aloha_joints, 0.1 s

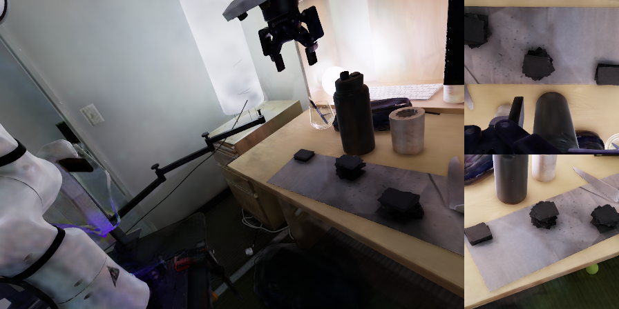R joints 6 11 9 -100 -2 111 -12, 600 153 344, 0 -1 -100, -44 90 -1, 88. Camera 387 -373 457, -1 91 -42, 91 -17 -38
[0.109, 0.193, 0.155, -1.737, -0.035, 1.936, -0.215, 1.00]

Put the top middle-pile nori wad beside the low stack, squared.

[0.108, 0.225, 0.152, -1.755, -0.042, 1.985, -0.215, 1.00]
